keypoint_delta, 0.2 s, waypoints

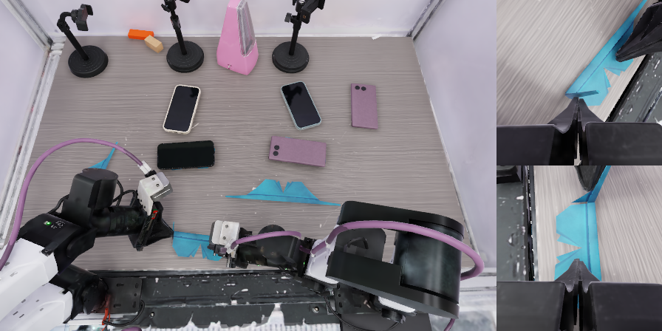R -71 688 85, -93 33 14, 15 0 99, 0. L -169 662 116, 70 68 19, 57 -38 -73, 0. Camera 709, 1 92 38, 100 -1 0

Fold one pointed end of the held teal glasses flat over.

R501501499501505498501505498 L520512509492504515490503514
